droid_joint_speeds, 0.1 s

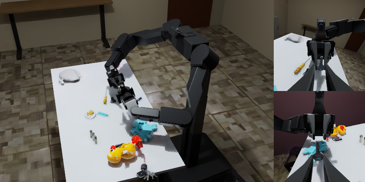R joints -63 35 86 -78 -75 47 -7, 439 -1 171, -1 100 -2, 97 0 -26, 18. L joints 43 -32 -46 77 81 -56 -29, 447 47 199, 2 -100 0, -96 -2 26, 19. Camera 857 1492 1202, -27 -78 -56, -94 33 0

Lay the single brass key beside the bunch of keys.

[0.00, 0.01, 0.00, -0.01, 0.00, 0.00, 0.00, 0.86, -0.01, -0.02, 0.00, 0.04, 0.01, 0.03, -0.01, 0.80]
